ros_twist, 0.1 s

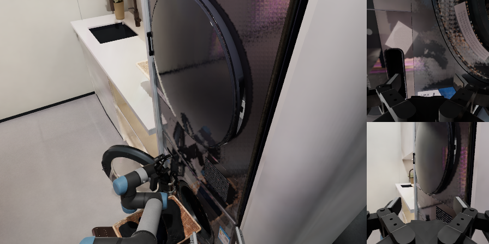R 122 77 1190, 81 58 9, 59 -81 0, 85. L 559 493 713, 92 -33 -21, -20 7 -98, 85. Camera -127 11 1735, 65 37 -66, 49 -87 -1

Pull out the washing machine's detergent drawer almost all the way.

right_twist: {linear: {x: 0.000, y: 0.000, z: 0.000}, angular: {x: 0.00, y: 0.00, z: 0.00}}
right_gripper: {position: 0.085}
left_twist: {linear: {x: 0.033, y: -0.013, z: -0.012}, angular: {x: 0.00, y: 0.00, z: 0.00}}
left_gripper: {position: 0.085}
